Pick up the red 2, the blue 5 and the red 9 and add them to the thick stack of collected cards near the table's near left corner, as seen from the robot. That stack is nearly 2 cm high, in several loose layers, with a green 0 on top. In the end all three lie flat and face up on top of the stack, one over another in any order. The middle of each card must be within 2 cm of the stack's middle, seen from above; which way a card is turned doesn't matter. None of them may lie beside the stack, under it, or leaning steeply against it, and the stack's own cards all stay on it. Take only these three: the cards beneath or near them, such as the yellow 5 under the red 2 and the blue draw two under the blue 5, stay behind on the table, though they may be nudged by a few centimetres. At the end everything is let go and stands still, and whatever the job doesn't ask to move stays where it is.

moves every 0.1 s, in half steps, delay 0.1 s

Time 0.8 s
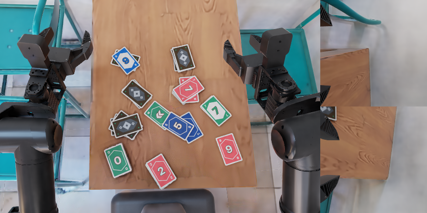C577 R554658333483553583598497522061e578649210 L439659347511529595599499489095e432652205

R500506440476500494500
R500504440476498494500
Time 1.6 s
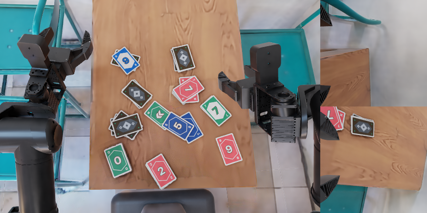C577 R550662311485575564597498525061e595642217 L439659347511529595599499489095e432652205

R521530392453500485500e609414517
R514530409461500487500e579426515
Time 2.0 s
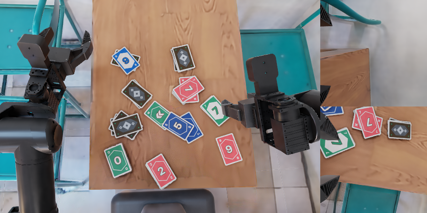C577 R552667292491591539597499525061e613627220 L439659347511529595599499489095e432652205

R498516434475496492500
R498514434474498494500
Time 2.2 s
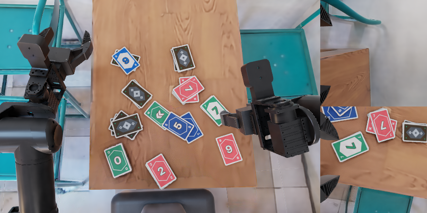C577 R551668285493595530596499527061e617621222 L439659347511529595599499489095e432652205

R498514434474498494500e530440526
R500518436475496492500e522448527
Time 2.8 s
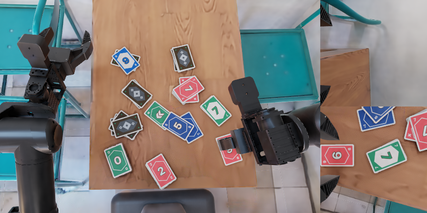C577 R551673267498600507596500529061e623610228 L439659347511529595599499489095e432652205

R500528474490500499500e503484512
R503518484494500496500
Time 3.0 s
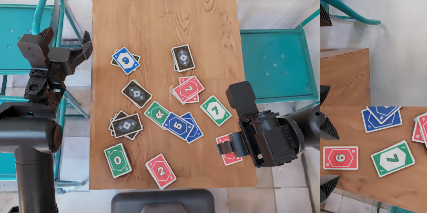C577 R550676265498600503596501529061e623609229 L439659347511529595599499489095e432652205

R501518490
R500518498
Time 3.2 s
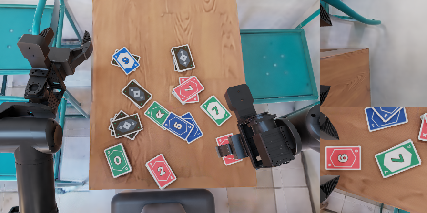C577 R551678263499600501596500529061e623609229 L439659347511529595599499489095e432652205

R500518496498500500500e503484514
R500516496e503478518
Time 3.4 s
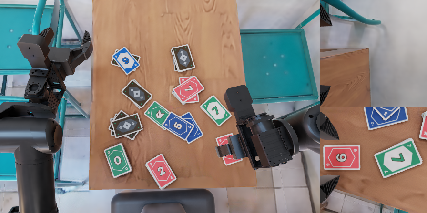C577 R550680263499600501596501529061e623608230 L439659347511529595599499489095e432652205

R506510500
R502510500
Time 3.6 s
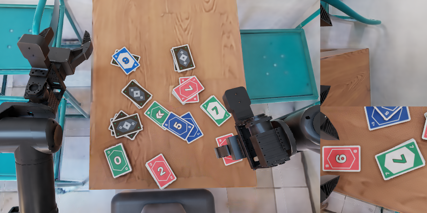C577 R550681263499600500596500529061e624606231 L439659347511529595599499489095e432652205

R502512500
R500510500
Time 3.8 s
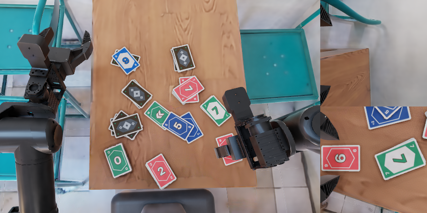C577 R551682263500600501596500529061e623606231 L439659347511529595599499489095e432652205

R498508498e501486512
R500504498e501486512
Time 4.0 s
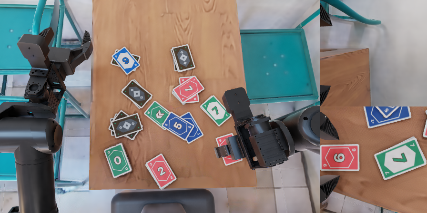C577 R550683263499600500596500529061e623606231 L439659347511529595599499489095e432652205

R504500500
hold
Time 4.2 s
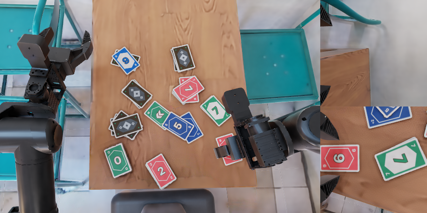C577 R551683263500600500596500529061e624605232 L439659347511529595599499489095e432652205

hold
hold
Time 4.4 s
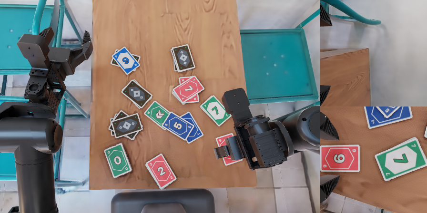C577 R551683262499600500596500529061e624605232 L439659347511529595599499489095e432652205

hold
R500510502
R502518502
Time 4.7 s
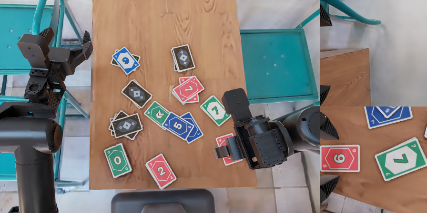C577 R551683263500600501596500529061e624605232 L439659347511529595599499489095e432652205

R500520498
R500518496
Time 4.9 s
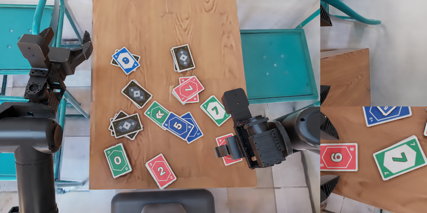C577 R551685263500600501596500529061e623606232 L439659347511529595599499489095e432652205

R500516496
R500516498e499494510
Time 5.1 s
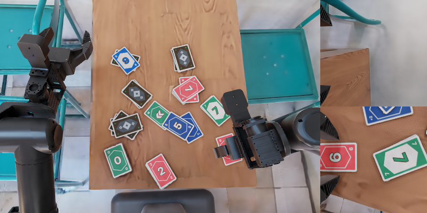C577 R551687263500600501596500529061e623606232 L439659347511529595599499489095e432652205

R498516498e499492512
R502508500
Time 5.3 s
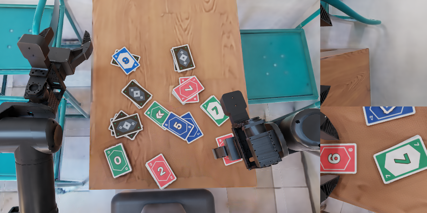C577 R550688263499600500596500529061e623606233 L439659347511529595599499489095e432652205

R502504500
R502504500
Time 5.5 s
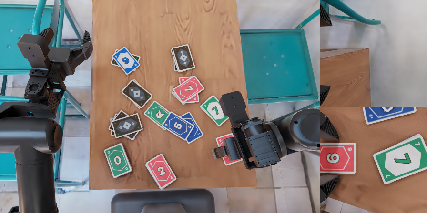C577 R551689263500600500596500529061e623605233 L439659347511529595599499489095e432652205

hold
hold
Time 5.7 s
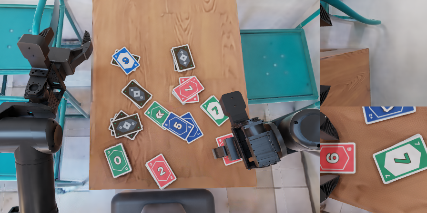C577 R551689263500600501596500529061e623605233 L439659347511529595599499489095e432652205

hold
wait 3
R500500500498500500489
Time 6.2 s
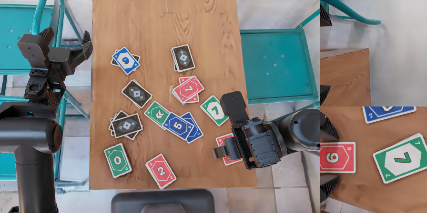C577 R551689263500600500596500529061e623605233 L439659347511529595599499489095e432652205

R500500500498500500489
R498500502500500500491
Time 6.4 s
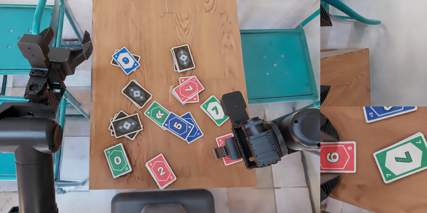C577 R551689263500600500596500529057e623605233 L439659347511529595599499489095e432652205

hold
hold
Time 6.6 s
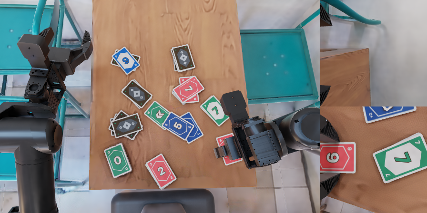C577 R551689263500600500596501529053e623605234 L439659347511529595599499489095e432652205

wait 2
R500492500500500500507
R500482500
R500466500
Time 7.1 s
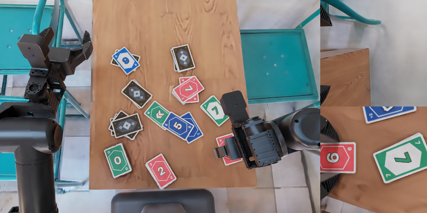C577 R551688262500600500596501529053e623605233 L439659347511529595599499489095e432652205

R498456504
R498462506
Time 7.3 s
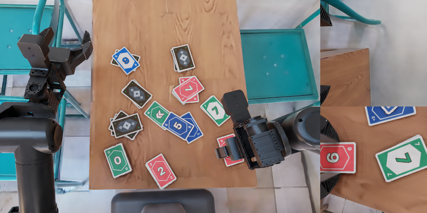C577 R551685262500600499596501529053e624603233 L439659347511529595599499489095e432652205

R498472504
R500486502
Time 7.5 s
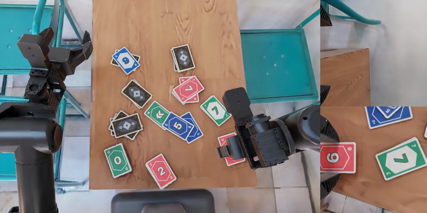C577 R551682262499600499596501529053e624602234 L439659347511529595599499489095e432652205

R500494502e501488508
Re501488508
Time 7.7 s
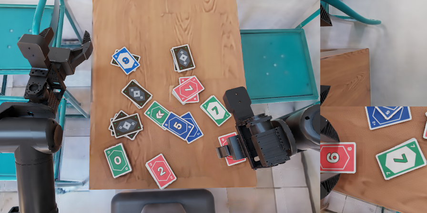C577 R551681262499600500596501529053e624602234 L439659347511529595599499489095e432652205

hold
hold
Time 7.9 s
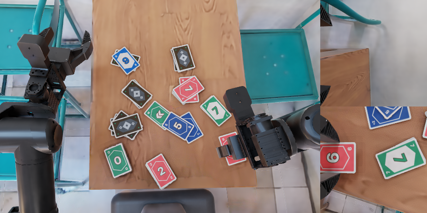C577 R551681263500600500596500529053e625600234 L439659347511529595599499489095e432652205

hold
hold
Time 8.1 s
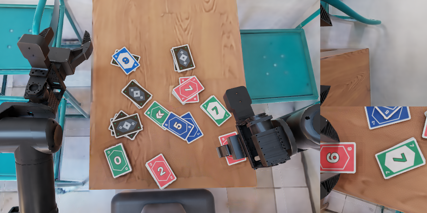C577 R551680263500600500596500529053e625600234 L439659347511529595599499489095e432652205

hold
R488498499
R476496498
R456496495500498500500
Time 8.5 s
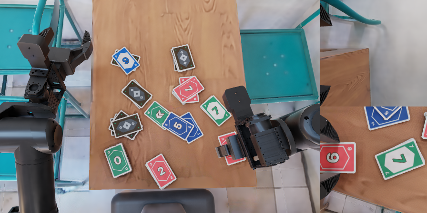C577 R550680263500600500596500528053e624601235 L439659347511529595599499489095e432652205

R446494496
R437492492500496500500e465518546
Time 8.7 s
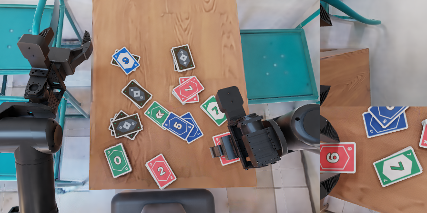C577 R545680262500600500596500529053e621604238 L439659347511529595599499489095e432652205

R433492494e461512553
R433494494500496500500
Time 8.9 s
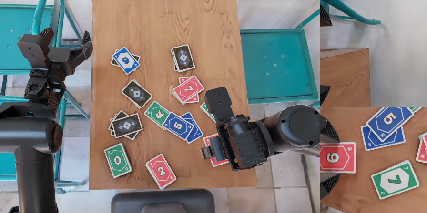C577 R538679262500600500596500529053e618606242 L439659347511529595599499489095e432652205

R433494492
R433496492500496500500
